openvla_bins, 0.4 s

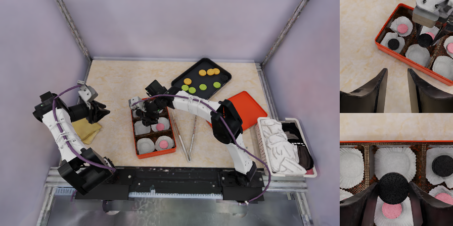R -122 37 925, -70 49 52, -21 -84 51, 45. L -274 -19 780, 69 -34 64, 65 67 -35, 29. Camera 932, 1 -48 -88

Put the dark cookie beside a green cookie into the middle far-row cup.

123 133 128 128 126 125 104 128 128 128 128 128 128 91
